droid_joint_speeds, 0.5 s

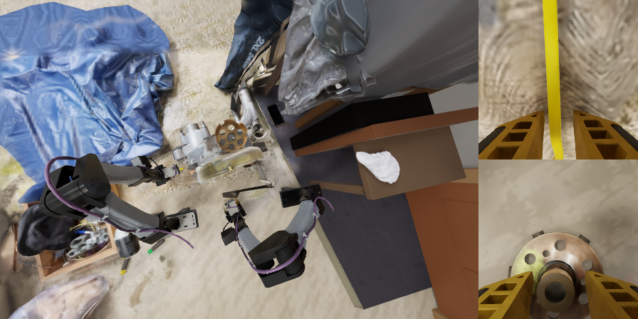R joints 107 144 64 -9 30 89, -20 40 26, 47 16 -87, 31 -95 -1, 44. L joints 20 135 40 4 5 99, 235 382 17, 2 -8 -100, -98 -20 -1, 22. Camera 178 33 855, 8 -10 -99, -18 -98 9

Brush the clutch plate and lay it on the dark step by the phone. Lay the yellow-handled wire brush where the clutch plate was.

[0.01, -0.07, 0.00, -0.09, 0.00, 0.01, 1.00, 0.00, -0.21, -0.04, -0.18, -0.01, 0.00, 1.00]
